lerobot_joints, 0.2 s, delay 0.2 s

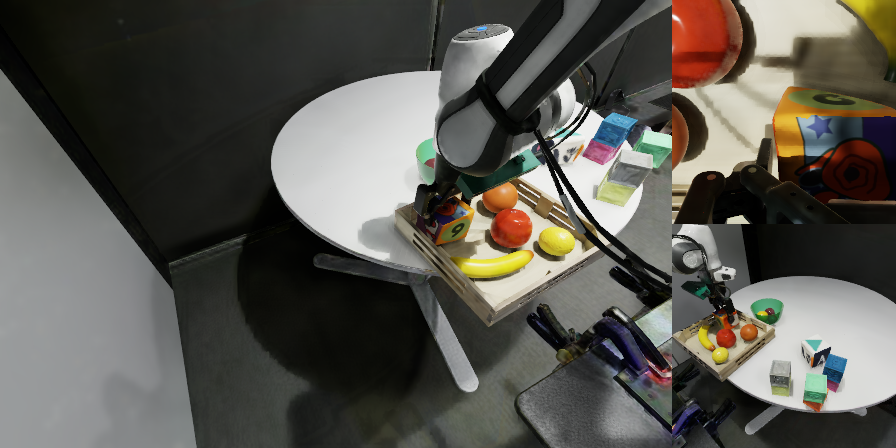R joints 36 29 -16 -129 15 155 9, 510 159 60, 0 -3 -100, 1 100 -3, 88. Camera 145 538 554, 66 -25 -71, -42 -90 -8
{"j1.pos": 35.9, "j2.pos": 28.8, "j3.pos": -16.4, "j4.pos": -128.6, "j5.pos": 14.6, "j6.pos": 155.3, "j7.pos": 9.2, "grip.pos": 100}

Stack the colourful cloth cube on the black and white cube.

{"j1.pos": 34.1, "j2.pos": 30.2, "j3.pos": -14.8, "j4.pos": -127.2, "j5.pos": 16.3, "j6.pos": 155.6, "j7.pos": 6.6, "grip.pos": 100}
